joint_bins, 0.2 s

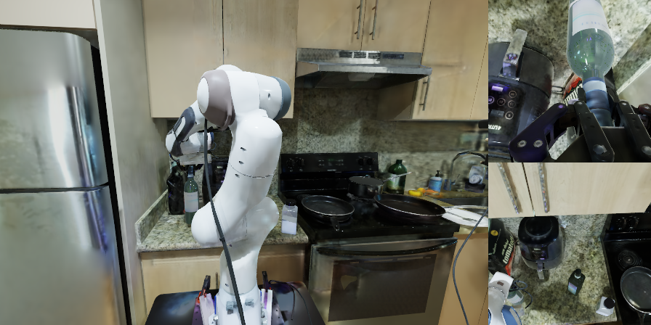R joints 21 -25 2 -144 -7 150 12, 491 206 300, 49 14 -86, -27 96 0, 29. Camera -510 38 540, 98 -11 -18, -11 -99 0

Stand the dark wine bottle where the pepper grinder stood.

129 138 134 134 127 131 132 0
